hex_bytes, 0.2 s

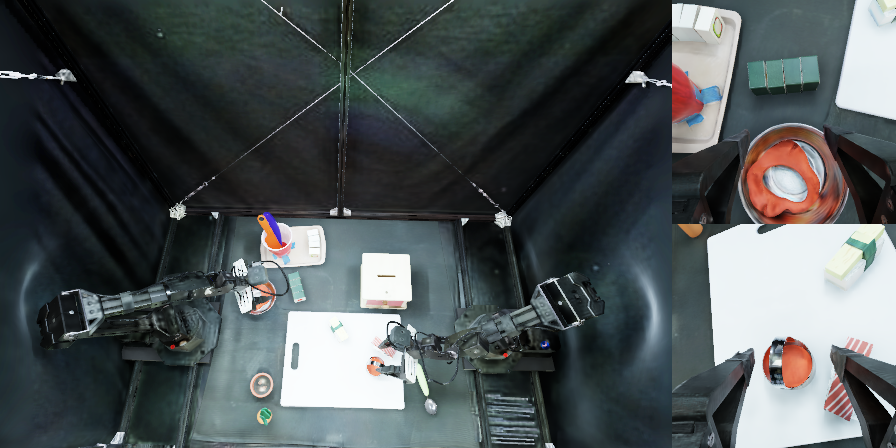R 138 1131 147, -78 62 -3, 18 26 95, 60. L -203 1114 353, 61 76 22, 26 7 -96, 60. Camera 1221, 1 89 46, 100 -1 0

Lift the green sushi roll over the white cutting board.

80080080080080080000085E8208857686D4A86000
